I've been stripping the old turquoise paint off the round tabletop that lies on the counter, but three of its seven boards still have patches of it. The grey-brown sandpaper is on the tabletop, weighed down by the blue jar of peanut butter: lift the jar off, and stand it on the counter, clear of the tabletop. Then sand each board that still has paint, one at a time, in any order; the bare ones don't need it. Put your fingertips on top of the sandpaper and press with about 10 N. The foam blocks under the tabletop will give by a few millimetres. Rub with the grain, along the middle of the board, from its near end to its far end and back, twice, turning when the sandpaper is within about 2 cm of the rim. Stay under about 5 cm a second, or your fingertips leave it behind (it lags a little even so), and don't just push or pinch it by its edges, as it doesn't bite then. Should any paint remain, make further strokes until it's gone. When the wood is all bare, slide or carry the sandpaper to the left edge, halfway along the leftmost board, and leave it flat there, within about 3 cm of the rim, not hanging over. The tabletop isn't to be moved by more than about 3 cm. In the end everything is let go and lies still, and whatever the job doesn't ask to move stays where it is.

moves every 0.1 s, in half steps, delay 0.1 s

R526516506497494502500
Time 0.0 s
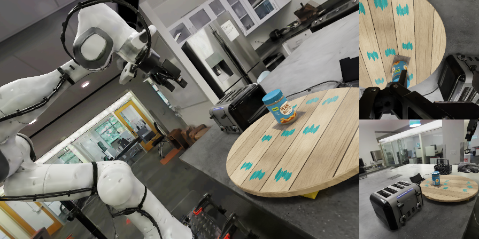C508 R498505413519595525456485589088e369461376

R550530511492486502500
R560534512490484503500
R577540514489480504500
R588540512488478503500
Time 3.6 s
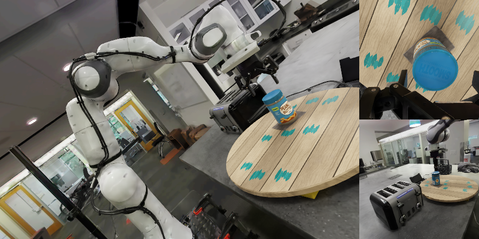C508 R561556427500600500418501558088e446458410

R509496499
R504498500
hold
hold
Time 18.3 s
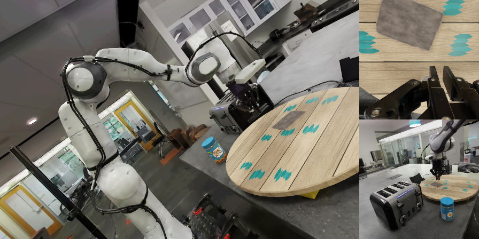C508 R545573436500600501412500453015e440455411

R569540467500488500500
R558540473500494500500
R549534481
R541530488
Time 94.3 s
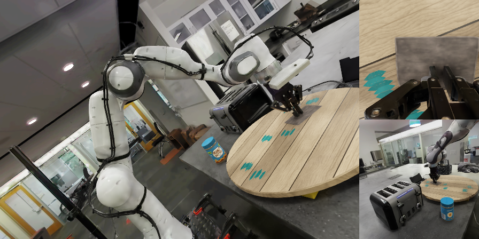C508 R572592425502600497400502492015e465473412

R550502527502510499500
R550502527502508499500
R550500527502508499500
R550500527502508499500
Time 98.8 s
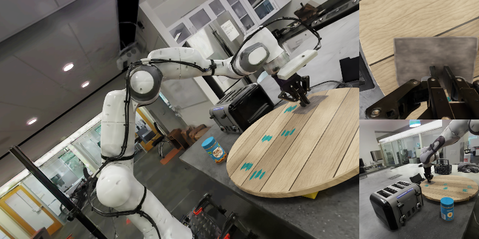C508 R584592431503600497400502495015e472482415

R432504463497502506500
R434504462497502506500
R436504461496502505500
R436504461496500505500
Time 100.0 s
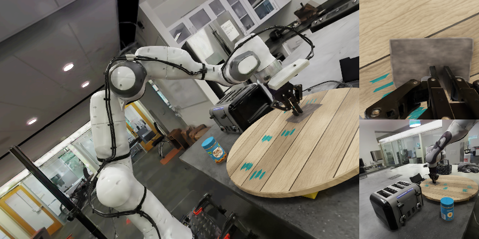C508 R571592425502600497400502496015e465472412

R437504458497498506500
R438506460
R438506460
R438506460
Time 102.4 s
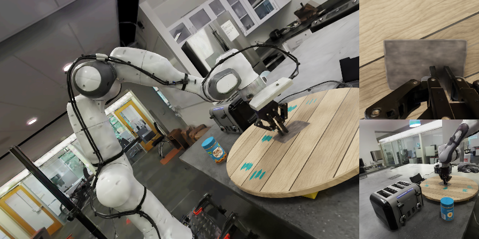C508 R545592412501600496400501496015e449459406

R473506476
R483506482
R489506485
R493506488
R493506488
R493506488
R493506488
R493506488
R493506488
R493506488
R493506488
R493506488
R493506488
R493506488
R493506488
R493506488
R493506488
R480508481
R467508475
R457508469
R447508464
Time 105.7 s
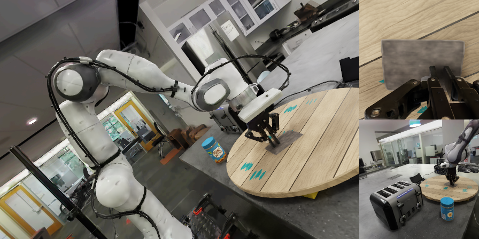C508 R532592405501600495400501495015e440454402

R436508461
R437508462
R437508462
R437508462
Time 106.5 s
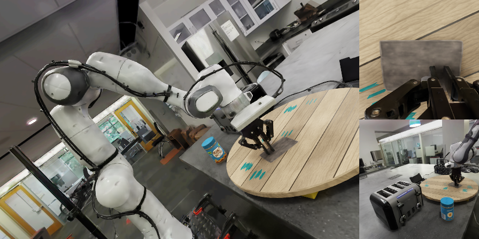C508 R524592401501600495400501495015e434452399

R437508462
R437508462
R437508462
R437508462
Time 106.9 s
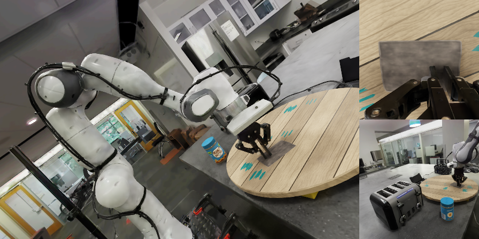C508 R520592398501600495400501495015e431451398

R437508462
R438508464
R436508465
R436508465
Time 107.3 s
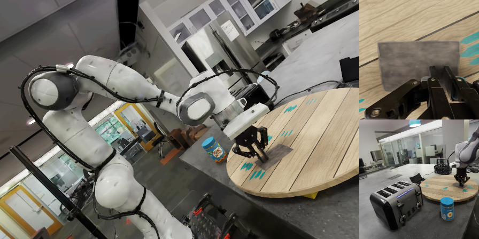C508 R516592396501600495400501495015e427450397

R436508465
R436508465
R438508464
R436508465
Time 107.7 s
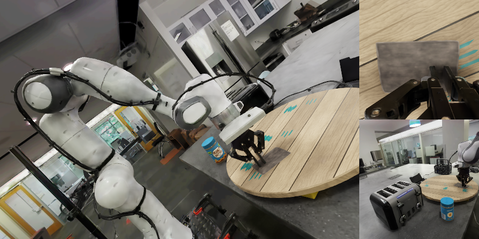C508 R512592394501600495400501495015e424449395

R436508465
R436508465
R436508465
R436508465
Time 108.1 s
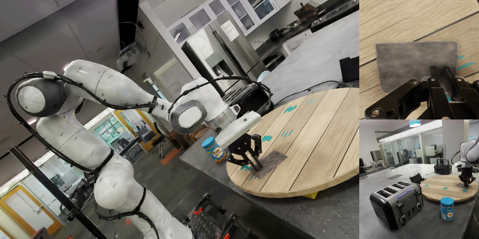C508 R507592392501600494400501495015e421448394

R436508465
R436508465
R436508465
R435508468
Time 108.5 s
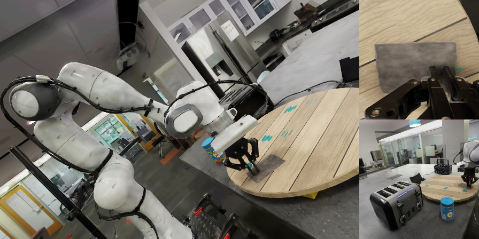C508 R503592389502600494400501495015e417448393

R435508468
R438508469
R445508472
R458508478
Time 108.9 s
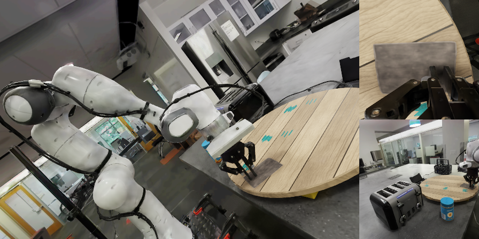C508 R499592387502600494400501495015e413448392

R469508486
R479508491
R484508493
R488508495
R488508495
R488508495
R488508495
R488508495
R488508495
R488508495
R488508495
R488508495
R488508495
R488508495
R488508495
R488508495
R488508495
R501508502502502503500
R514508508
R524508514504502502500
R533506521505500501500
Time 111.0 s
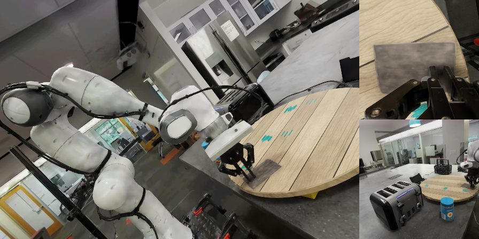C508 R499592387502600495400501496015e413448392

R539506524
R543506523
R546504524
R548504523
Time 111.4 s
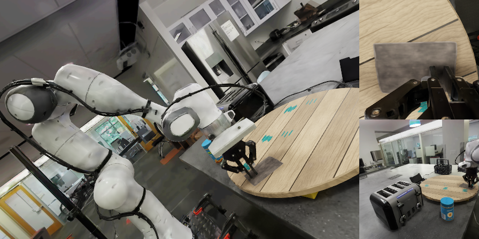C508 R502593390501600496400501495015e416448392

R547504521
R547504521
R547504521
R550504522
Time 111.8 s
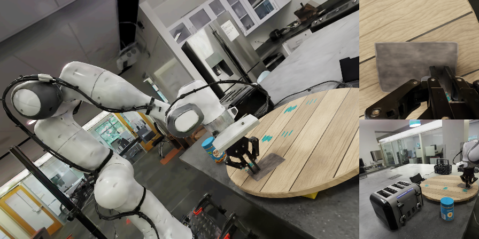C508 R506593392501600497400501495015e419448393

R550504522
R500500500
R500500500500500500500
R496500498
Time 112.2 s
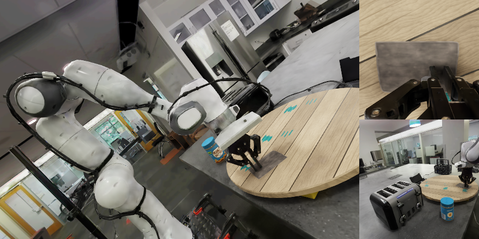C508 R507593393502600497400501495015e421448394

R496500498
R506502503
R517504509
R526504513
R535506517
R542506522
R548506523
R551506524
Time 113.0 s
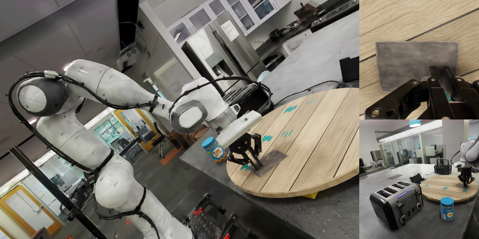C508 R509593394502600496400501494015e422449394

R552506523
R552506523
R551506521
R551504521
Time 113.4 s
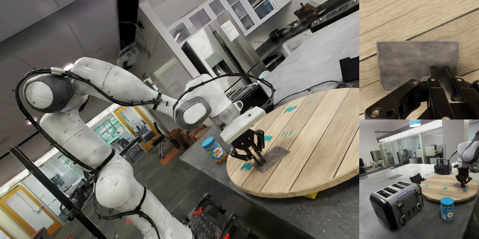C508 R513593396502600496400502494015e425449396

R551504521
R551504521
R550506522
R550506522
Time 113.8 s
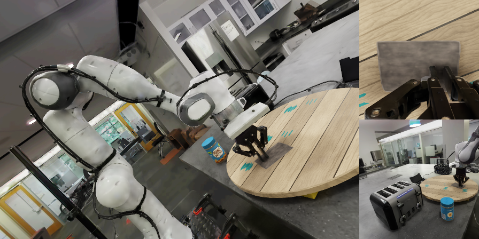C508 R518593398502600496400502494015e429450397

R550506522
R550504522
R550504522
R550504522
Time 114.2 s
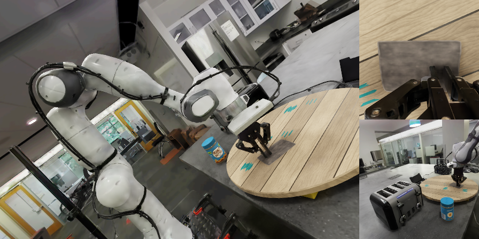C508 R522593401502600496400502493015e432451399

R551506524
R551506524
R551506524
R549504525
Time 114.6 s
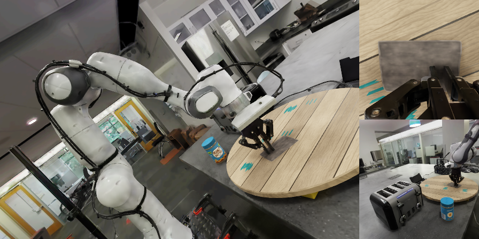C508 R526593403502600496400502493015e435452400

R549504525
R549506525
R549506525
R551506524
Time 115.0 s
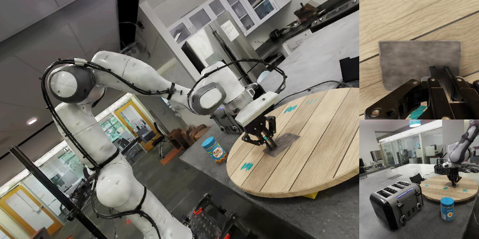C508 R530592405502600496400502493015e438453401

R551504524
R552506526
R552506526
R550506527
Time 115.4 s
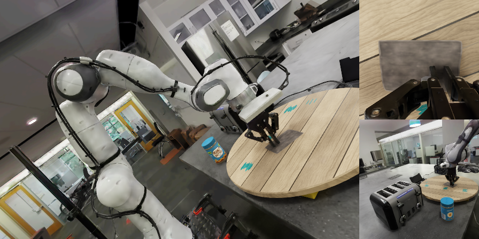C508 R534592407502600496400502493015e441454403

R550506527
R550504527
R550504527501506502500
R550506527501506502500
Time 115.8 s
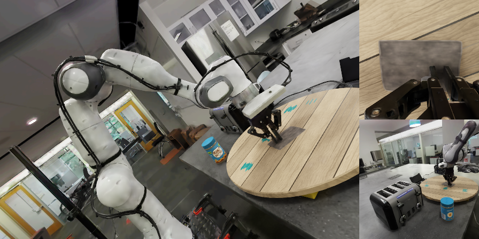C508 R538592409502600496400502492015e443456404

R550506527501506502500
R549506525501506502500
R546506524503506501500
R542506522503506501500
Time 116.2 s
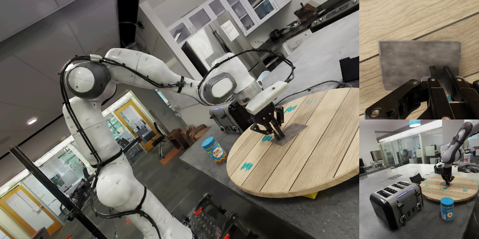C508 R542592411502600496400501492015e446457405

R540506521503506501500
R540504521501506502500
R540504521501506502500
R536506519501506502500
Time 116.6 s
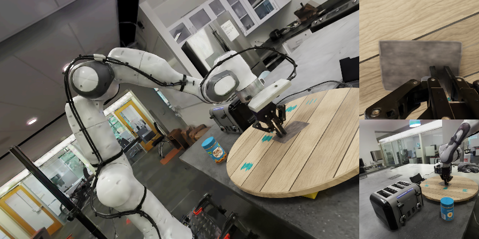C508 R545592412501600496400501492015e448458406

R531506517500506500500
R526506513502506499500
R523504512502508499500
R523504512502508499500
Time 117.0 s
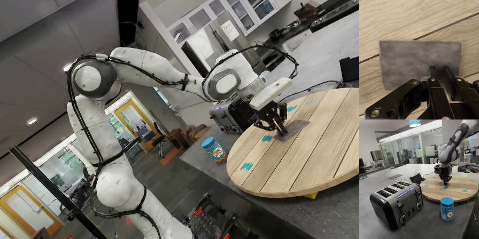C508 R546592413501600496400501492015e449459407

R523504512502508499500
R522504510502508499500
R522504510502506499500
R520504511502506499500
R520504511502506499500
R520504511502506499500
R520504511502506499500
R520504511502506499500
R520504511502506499500
R530504515502506499500
R539504519500506500500
R546504524500506500500
R552504526500508500500
R553504527500508500500
R552504526501508502500
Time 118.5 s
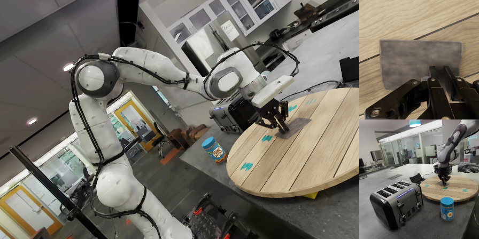C508 R549592414501600496400501492015e451460407

R552504526501508502500
R552504526503508501500
R552504526502508499500
R552504526502506499500
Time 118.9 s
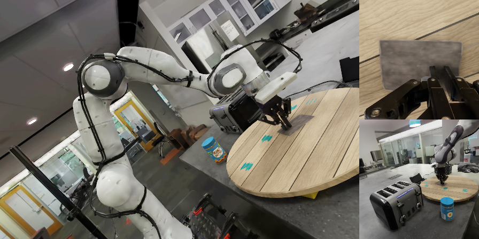C508 R553592417501600496400501492015e454462409

R552504526500506500500
R552504526501506502500
R552504526501508502500
R552504526503508501500
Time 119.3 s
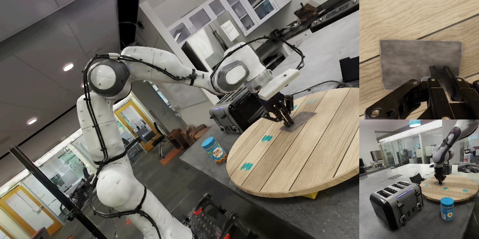C508 R558592419501600496400501491015e457465410

R552504526502508499500
R552504526502508499500
R552504526502508499500
R552504526503508501500
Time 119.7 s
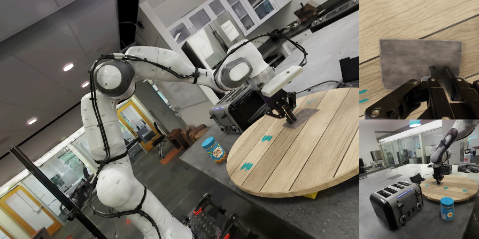C508 R562592421501600496400501492015e459467411

R550504527503506501500
R553504527503506501500
R553504527502506499500
R553504527502508499500
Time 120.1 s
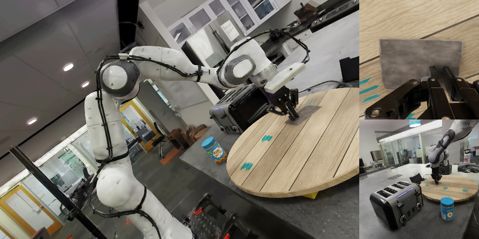C508 R566592423501600496400501491015e462469412

R550504527502508499500
R550504527503508501500
R550502527503508501500
R553502527503508501500
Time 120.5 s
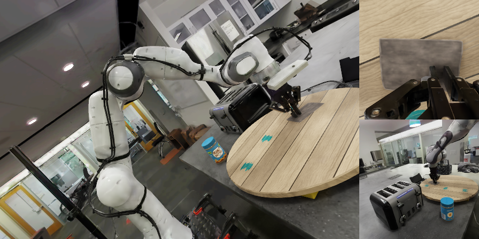C508 R570592425501600496400501492015e464472413

R553504527502506499500
R552504526502506499500
R550504527502506499500
R550502527503508501500
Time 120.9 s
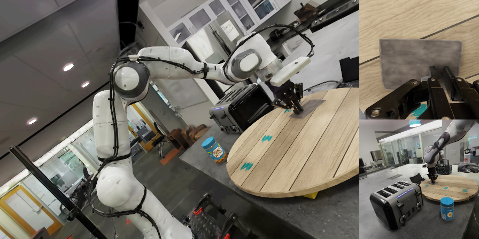C508 R575592428501600496400501491015e467476414

R550502527503508501500
R552502526503508501500
R552502526502508499500
R552502526502506499500
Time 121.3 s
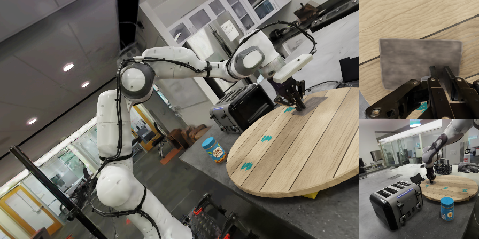C508 R579592430501600495400500492015e470479415

R542502522502506499500
R540502521503506501500
R539502519503508501500
R539502519502508499500
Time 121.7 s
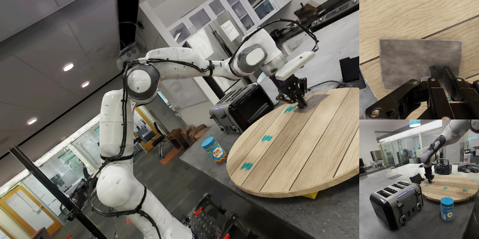C508 R582592431501600495400500491015e472482416

R539502519503508498500
R537502520503506498500
R537502520504506500500
R533502518504506500500
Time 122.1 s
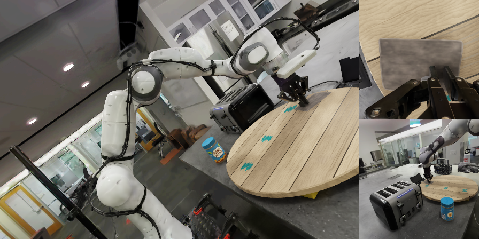C508 R585592433501600495400501492015e473484416

R530502515504508500500
R523502512504508500500
R520502511504508500500
R519502510503508498500
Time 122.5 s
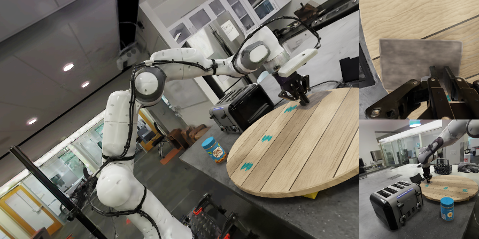C508 R586592434501600495400500492015e474486417

R519502510503506498500
R519502510503506498500
R519502510503506498500
R519502510503506498500
R519502510503506498500
R517502509503506498500
R517502509503506498500
R517502509503506498500
R517502509503506498500
R505484504503506498500
R495466499503506498500
R498454501504502500500
R504444502504498500500
R514446504505484501500
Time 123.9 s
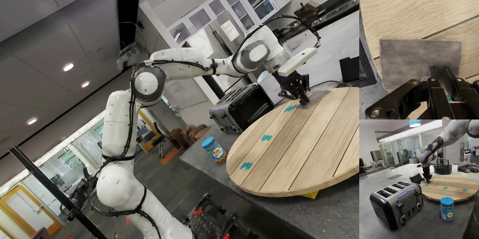C508 R587591434501600495400501492015e474486417

R525450504506470503500
R536456502506464503500
R542464501505464501500
R542472501505468501500
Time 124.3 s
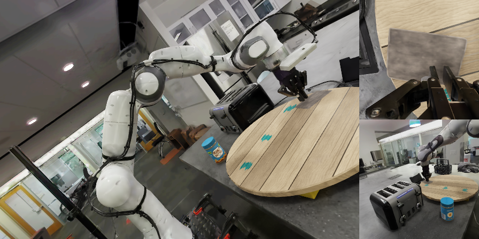C508 R589587435501600498403500477015e475487415

R534478499503478501500
R532478500503480501500
R531476498501480502500
R532472500501480502500
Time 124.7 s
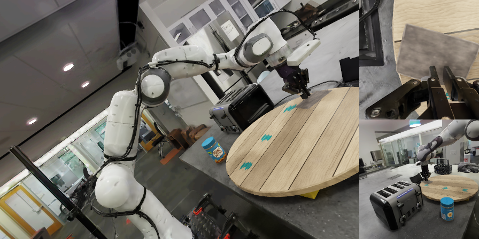C508 R592588436500600500406500466015e478491414

R534472499503478501500
R533472497503482501500
R527474494501488502500
R521474493500492500500
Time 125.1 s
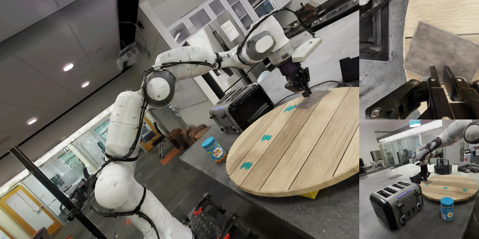C508 R594588437500600501409500458015e480494414

R517474493
R512472493
R510472494
R510470494
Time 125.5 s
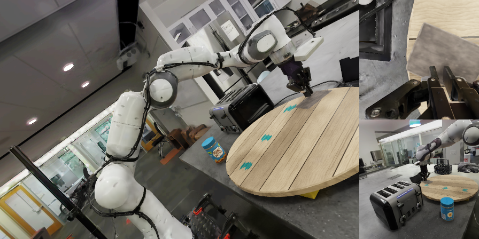C508 R595588437500600501410500457015e480495414

R509474495
R506484494
R503494498
hold
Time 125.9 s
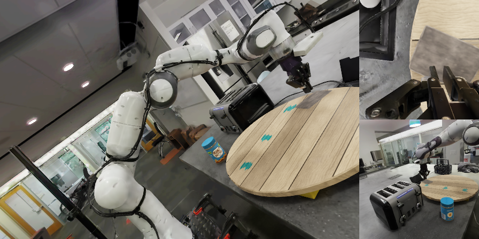C508 R596584436500600501410500456015e480496413

R498504501
R498504501
hold
hold
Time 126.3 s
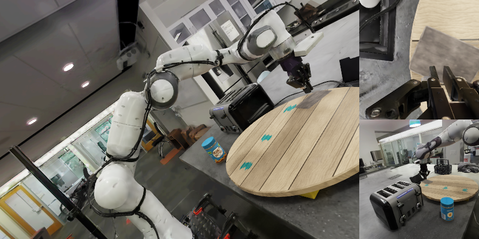C508 R596585436500600501410500456015e481496413

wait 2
R502510503
R505520504500502500500
R506524503
R507528505
R507526505
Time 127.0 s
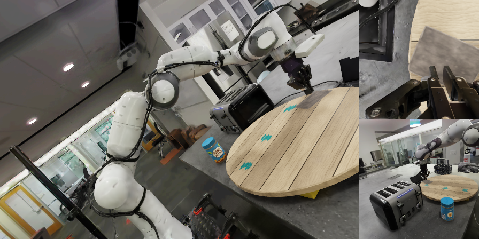C508 R596587436499600501410499456015e481497413

R509522504
R510520506
R512520505
R512520505
